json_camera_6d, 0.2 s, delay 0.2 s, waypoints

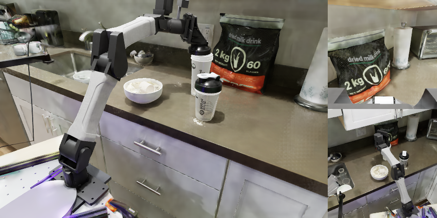R 158 -281 870, 98 6 18, 12 53 -84, 40. Camera 427, 1 -87 -50
{"arm": {"position": [0.158, -0.281, 0.870], "rotation": [0.140, -0.848, -0.512, 0.120, 0.528, -0.841], "gripper": 0.040}}

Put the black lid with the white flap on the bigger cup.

{"arm": {"position": [0.168, -0.269, 0.877], "rotation": [0.140, -0.854, -0.501, 0.138, 0.517, -0.845], "gripper": 0.000}}
